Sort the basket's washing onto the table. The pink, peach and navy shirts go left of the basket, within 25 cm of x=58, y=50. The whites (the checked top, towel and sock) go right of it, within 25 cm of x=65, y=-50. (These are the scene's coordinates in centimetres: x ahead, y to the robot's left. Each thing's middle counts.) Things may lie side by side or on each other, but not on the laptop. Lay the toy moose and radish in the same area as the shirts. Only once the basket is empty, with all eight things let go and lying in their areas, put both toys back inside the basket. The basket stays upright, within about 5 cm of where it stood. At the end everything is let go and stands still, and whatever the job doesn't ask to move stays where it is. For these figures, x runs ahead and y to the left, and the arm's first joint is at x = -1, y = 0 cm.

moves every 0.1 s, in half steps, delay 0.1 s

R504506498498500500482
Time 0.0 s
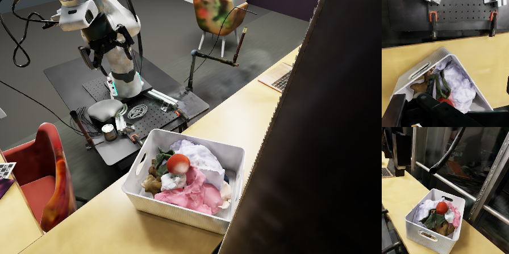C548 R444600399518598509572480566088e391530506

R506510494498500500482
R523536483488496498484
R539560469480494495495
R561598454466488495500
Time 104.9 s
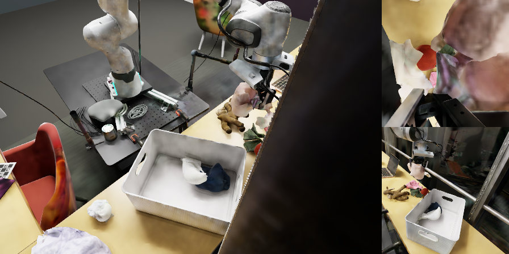C548 R566645417504600499448503585062e457544462

R592466633500450502490
R598472631500450504490
R602476629500448504490
R606478629500448504490
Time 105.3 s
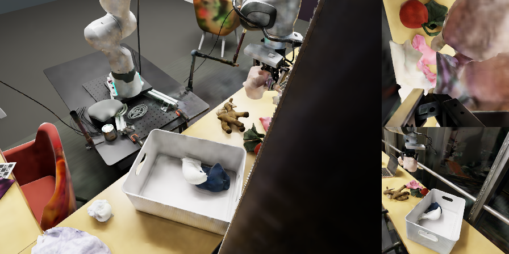C548 R580640439505600498430505571062e463547467

R610480629502450502490
R610478627502456502490
R612478627502460504490
R605484615502470504490
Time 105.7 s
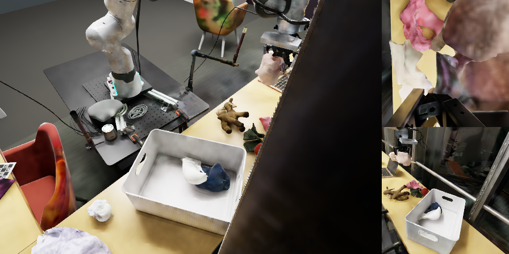C548 R594637458506600498418506557062e471553471

R599492605502478504490
R580526574502484502490
R561556550502490502490
R539602521502494502490
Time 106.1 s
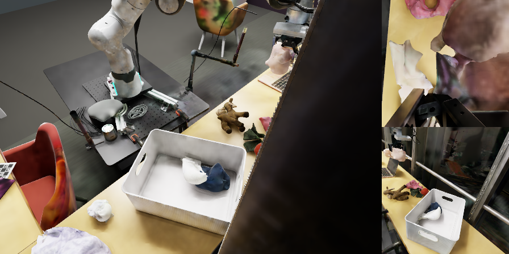C548 R607638475505600498412505548062e483566477

R522632505
R514654496
R510666496
R504672498
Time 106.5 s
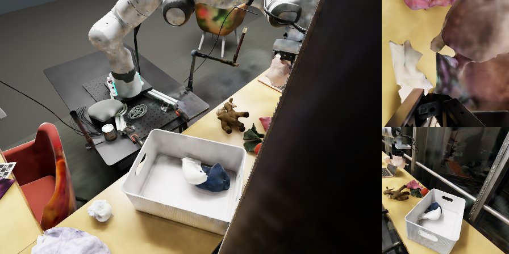C548 R610660476504600499412504548062e488577477

R500672500
R500664502
R500658502
R502632502
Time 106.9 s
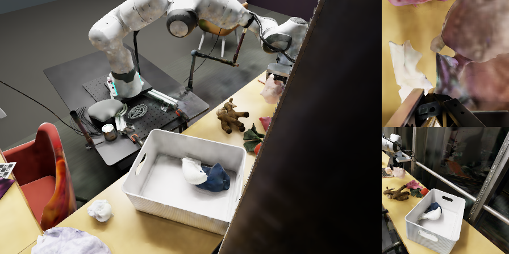C548 R609684476504600500412503547062e491585476

R506610500
R510574500
R514544498
R516520498
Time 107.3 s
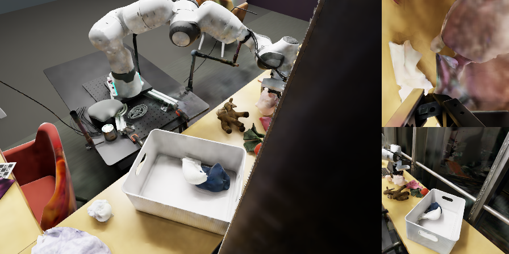C548 R608703476503600500412503547062e493595476

R514506498
R512502498
R508502498
R508502498
